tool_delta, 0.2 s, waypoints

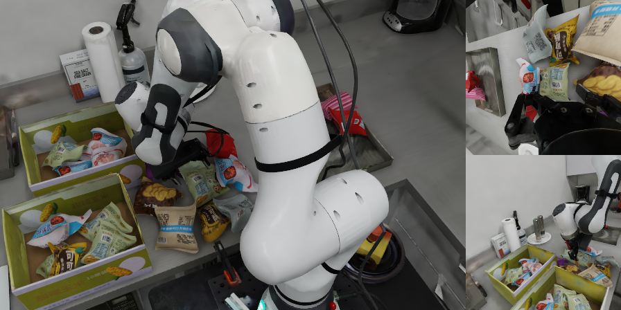R -117 1022 791, 40 92 0, -86 38 -34, 87. Camera 1103, -1 76 65, 100 1 0

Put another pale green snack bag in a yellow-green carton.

R496500513500499501500
